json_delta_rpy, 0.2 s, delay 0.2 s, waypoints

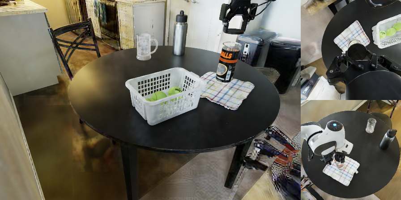R 494 -118 271, -4 2 -100, 43 90 0, 78. Camera 78 645 461, 65 -51 -56, -61 -79 0

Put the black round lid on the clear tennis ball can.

{"arm": {"position": {"x": -7.8, "y": 2.1, "z": -6.7}, "rotation": {"roll": -1.2, "pitch": -1.7, "yaw": -1.0}, "grip": 0.44}}
